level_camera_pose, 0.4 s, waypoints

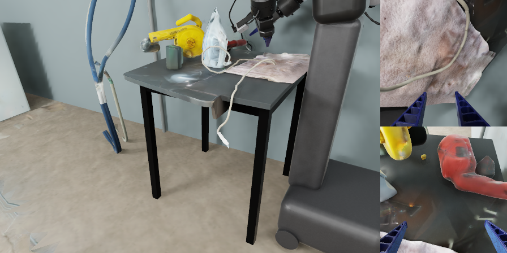R 308 231 1416, -73 60 32, 42 2 91, 103. L 306 228 1165, 20 83 52, -10 -51 86, 40. Camera 357, -1 47 88, 100 3 0
R577558604427560532542502591103 L577557541520583552490449586040

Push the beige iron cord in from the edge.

L573555536520583553481450585040
